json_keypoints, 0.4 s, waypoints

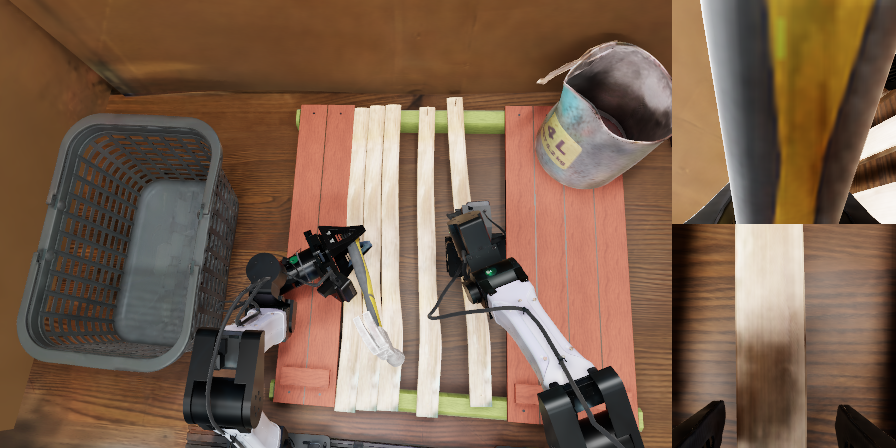R 400 -110 66, 45 2 -89, 7 -100 1, 53. L 386 93 165, 47 -88 -1, -46 -23 -86, 38. Camera 156 7 1128, 26 13 -96, 4 -99 -13
{"right": {"points": [345.6, -112.6, 172.8, 397.3, -73.9, 65.2, 402.2, -146.6, 66.2]}, "left": {"points": [329.9, 199.0, 166.0, 372.9, 86.2, 140.0, 399.3, 99.7, 189.9]}}

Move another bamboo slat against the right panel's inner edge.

{"right": {"points": [347.5, -109.8, 152.2, 398.2, -68.2, 45.1, 405.6, -141.5, 45.6]}, "left": {"points": [329.9, 199.0, 165.8, 381.6, 90.6, 156.1, 390.7, 95.3, 173.3]}}
